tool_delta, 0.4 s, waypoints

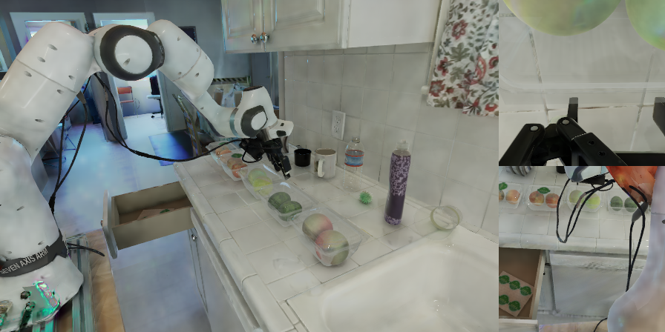R 100 442 970, 29 94 14, -39 -2 92, 67. Camera 489, -2 38 92, 100 6 0

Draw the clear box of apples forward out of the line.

R542498487502502499501
